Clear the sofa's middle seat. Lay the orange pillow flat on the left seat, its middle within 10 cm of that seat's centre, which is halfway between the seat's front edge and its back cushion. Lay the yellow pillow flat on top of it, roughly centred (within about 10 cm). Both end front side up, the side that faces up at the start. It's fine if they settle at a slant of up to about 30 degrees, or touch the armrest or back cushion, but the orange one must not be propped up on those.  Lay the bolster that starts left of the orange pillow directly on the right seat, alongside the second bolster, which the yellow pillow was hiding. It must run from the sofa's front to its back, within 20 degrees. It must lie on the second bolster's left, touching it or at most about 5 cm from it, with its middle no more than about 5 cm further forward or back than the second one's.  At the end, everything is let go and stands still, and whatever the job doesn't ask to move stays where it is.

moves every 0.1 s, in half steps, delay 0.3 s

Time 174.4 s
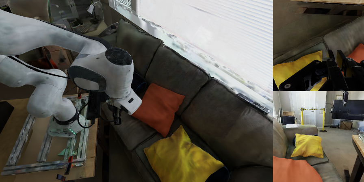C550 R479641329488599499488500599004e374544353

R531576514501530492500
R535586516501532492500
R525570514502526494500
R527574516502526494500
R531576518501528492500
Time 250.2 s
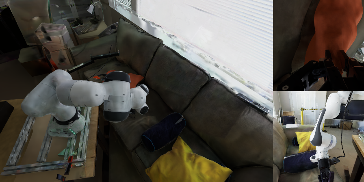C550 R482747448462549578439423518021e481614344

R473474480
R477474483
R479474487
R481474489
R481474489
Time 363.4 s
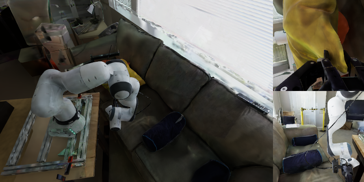C550 R453750442488520597488597478027e480618374

R504504500
R504504500
R504504500
R504504500
R504504500
R504504500
R504504500
R504504500
R504504500
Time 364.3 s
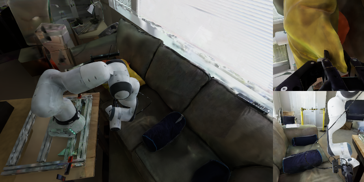C550 R453750442488520597487597478026e480618374

R504502500
R504502500
hold
hold
hold
hold
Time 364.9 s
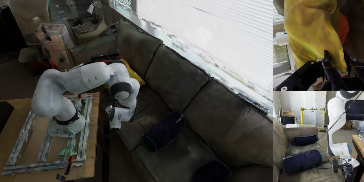C550 R454750442489520597487597479026e480618374

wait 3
R506480502499494492490
R514460503499488484490
R519440509500482474490
R517424513500476468490
R507416520498472464490
R494414526498470464490
R481416539498468464490
R471418550500466464490
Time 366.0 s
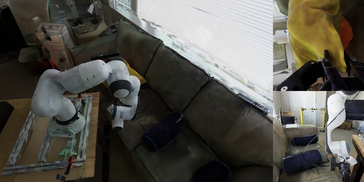C550 R460744443488520597498598480025e479612375

R464422560500466466490
R458426567502468466490
R457444551500474476490
R462458533501482484490
R469472516501488492490
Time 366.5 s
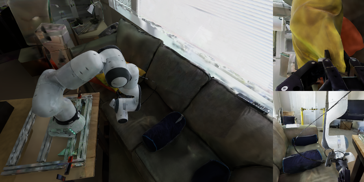C550 R462734451480524595520596480024e476600379

R474478508502492494490
R476480506502494496490
R476480506502494496490
R478480507502494496490
R485482509
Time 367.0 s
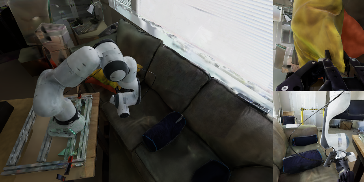C550 R459731454476526594526595481023e473595382

R489486509
R495490508
R500496504
R504500500
R506502500
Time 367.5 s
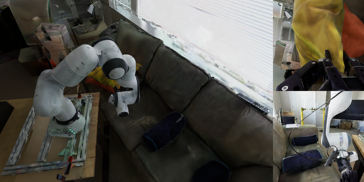C550 R456729455473526593529594482023e472593383

R506502498
R506502498
R506502498
R506502498
R506502498
R506502498
R506502498
R506502500
R504502500
R504502500
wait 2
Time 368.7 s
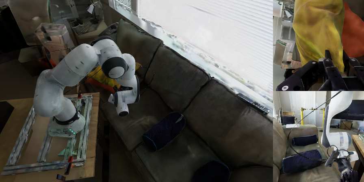C550 R456729455473526593528594482022e472592383

hold
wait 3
R494498524
R483496545500496498490
R474494564500494498490
R465496576498490498490
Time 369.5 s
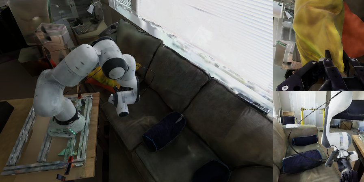C550 R457729455474525593528594482022e472593384

R455500581496488496490
R453502583496486496490
R451504581494486496490
R453506579494486498490
R455508577494488498490
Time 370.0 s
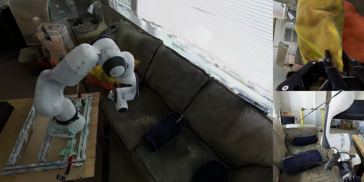C550 R454726466473523593528595484022e471593387

R459510577494490498490
R461512571494490500490
R462514565494492500490
R465514554494492500490
R472514538494494500490
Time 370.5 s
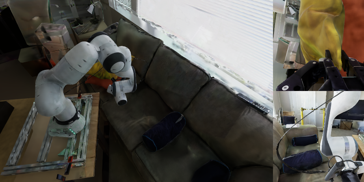C550 R448725480469523592530594486021e468593394

R474514532494494500490
R476514528494494500490
R476512526494494500490
R476512526494494500490
R474510528492494501490
